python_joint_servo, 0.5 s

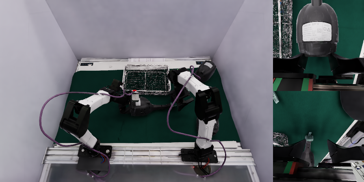R joints 21 114 91 -82 11 89, 294 -193 77, -17 -28 -94, -90 -35 27, 86. L joints -21 92 54 -30 36 55, 277 115 58, 6 -66 -75, -99 -11 1, 73. Camera -172 13 964, 54 6 -84, 5 -100 -4
right.servo_j([0.366, 1.998, 1.595, -1.433, 0.199, 1.561])
right.gripper.move(0.086)
left.servo_j([-0.370, 1.608, 0.941, -0.525, 0.627, 0.955])
left.gripper.move(0.073)

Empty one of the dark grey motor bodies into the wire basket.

right.servo_j([0.252, 2.021, 1.714, -1.325, 0.231, 1.312])
left.servo_j([-0.221, 1.635, 1.003, -0.702, 0.662, 1.172])
left.gripper.move(0.032)
